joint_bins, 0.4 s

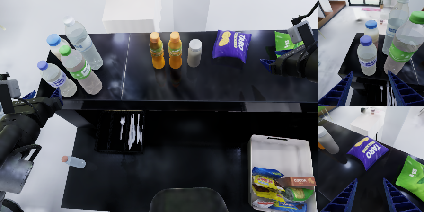R joints 12 -134 -31 -77 32 -54 66, 525 -325 526, 71 34 -62, 43 -90 0, 56. L joints -40 92 25 -117 75 90 50, 443 368 567, 89 6 -44, 7 -100 0, 74. Camera 141 -10 1099, 39 7 -92, -4 -100 -9

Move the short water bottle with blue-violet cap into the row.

128 128 128 128 128 128 128 139 136 132 133 129 128 126 127 186
